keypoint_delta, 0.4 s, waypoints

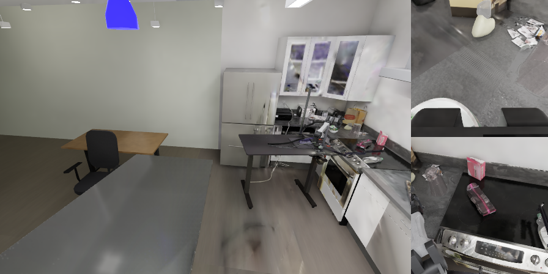R 2022 1134 2773, 65 57 49, 59 2 -81, 10. Camera 1230, 0 42 91, 100 0 0

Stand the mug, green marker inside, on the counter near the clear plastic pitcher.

R483540520511501484499500499
